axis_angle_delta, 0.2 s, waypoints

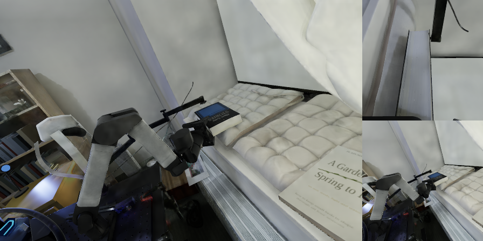R 503 213 101, 51 86 -1, -1 2 100, 74. Camera 400 -387 457, -1 91 -42, 90 -17 -39

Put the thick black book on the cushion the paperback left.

position: -0.4 0.0 -1.4; rotation: -0.17 0.97 0.15 2.8
